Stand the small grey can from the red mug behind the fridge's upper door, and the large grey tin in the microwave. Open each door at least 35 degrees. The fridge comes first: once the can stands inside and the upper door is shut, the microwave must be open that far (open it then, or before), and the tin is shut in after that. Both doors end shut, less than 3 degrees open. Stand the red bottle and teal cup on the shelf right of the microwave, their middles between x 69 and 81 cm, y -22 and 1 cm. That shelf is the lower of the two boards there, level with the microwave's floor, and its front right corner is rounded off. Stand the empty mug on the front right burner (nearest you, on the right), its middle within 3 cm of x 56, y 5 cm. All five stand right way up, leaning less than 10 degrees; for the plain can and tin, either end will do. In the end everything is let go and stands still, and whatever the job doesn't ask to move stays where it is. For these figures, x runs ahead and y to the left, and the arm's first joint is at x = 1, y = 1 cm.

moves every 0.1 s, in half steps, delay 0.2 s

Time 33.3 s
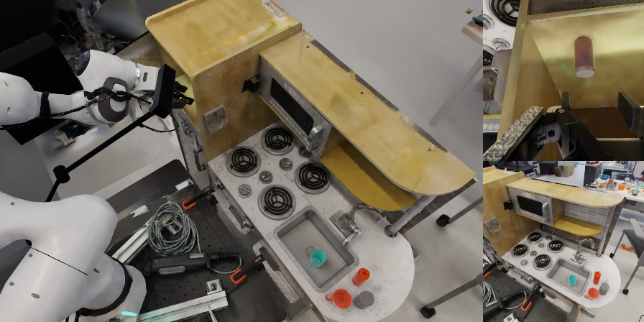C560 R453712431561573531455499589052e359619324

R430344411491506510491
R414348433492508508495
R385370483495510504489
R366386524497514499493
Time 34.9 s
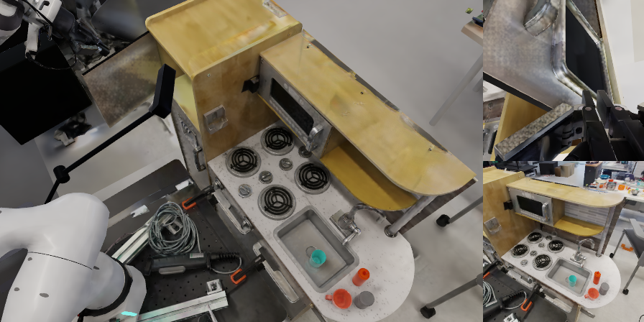C560 R401688445558581510480502598012e351623317

R630482414506486493500
R641482424503484497500
R648486449502484499500
R648488474503484501500
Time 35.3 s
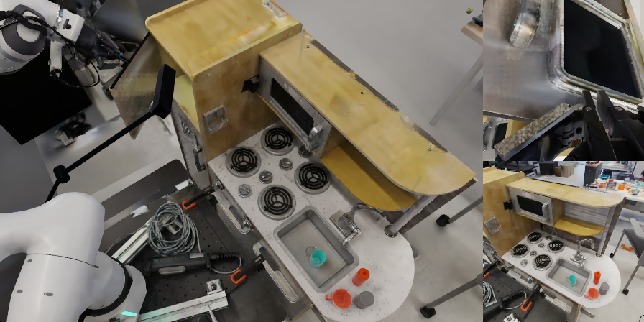C560 R419689436560579516473501596011e350621312

R625490495503486501500
R602490512501488502500
R569490522501490502500
R547492527503492501500
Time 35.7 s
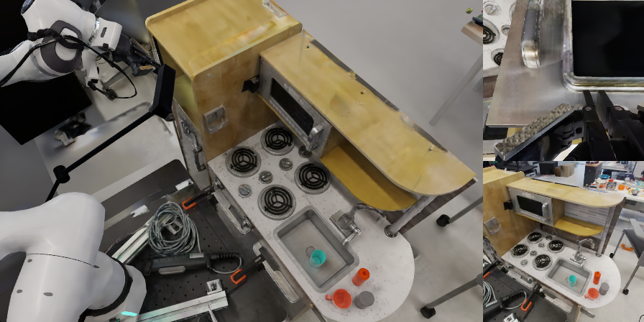C560 R441688433559578520466501594011e354616314

R521494522503494501500
R503494516
R497492512
R497490512
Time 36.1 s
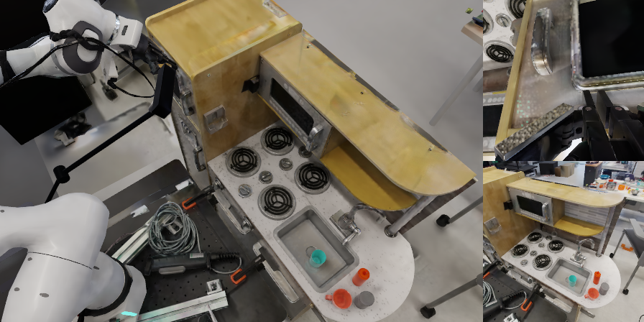C560 R448689435556580522462501593011e358613318

R498490510
R498490510
R500490509
R499492507
R502494505
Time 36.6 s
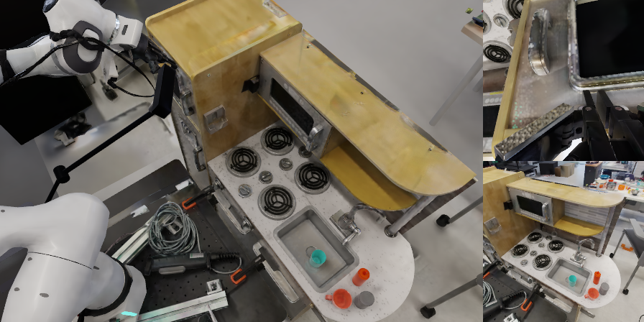C560 R447688436556579523462500592011e358612318

R503494503
R506496499
R506498499
R506498499
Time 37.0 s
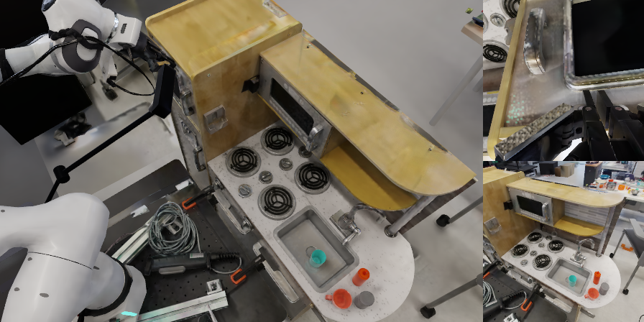C560 R446688436556579524461500592011e358612317

R506498499
R506498499
R506498499
R506498499
R506498499
R506498499
R486478484
R467458471
R478408470499488498511
R491370469499476498511
R536352458497466499520
R570366441493460503511
R604412419488460508516
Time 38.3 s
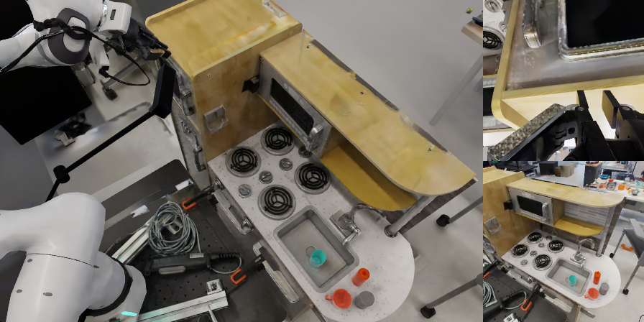C560 R446668436558575532454498589023e358608310

R623452408488460512506
R632502398489466514506
R631538391489468514500
R627564391488472512500
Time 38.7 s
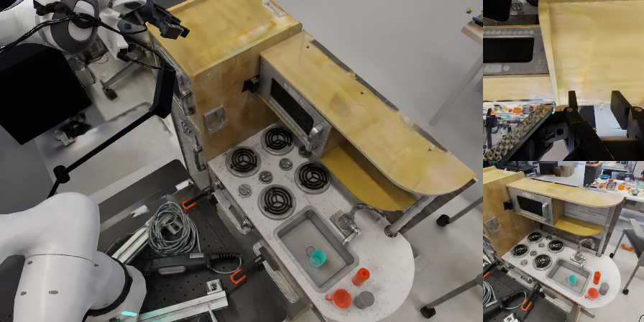C560 R466647425554574540441499580039e366597302

R622576391489474509500
R619580394489476509500
R618584397489478509500
R617598404487480510500
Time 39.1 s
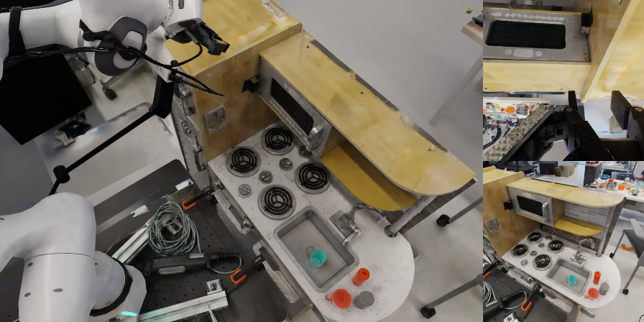C560 R490647408549575544434499575040e381586296

R618610410488482512500
R611634420487484515505
R607652431485488515505
R594676445482492519508
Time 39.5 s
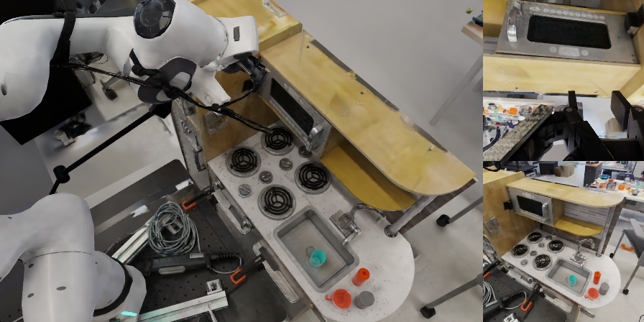C560 R513652392546577544431500572041e396579293

R586690457481496522500
R578694470481500522509
R573694476481502522505
R551670491486502522505
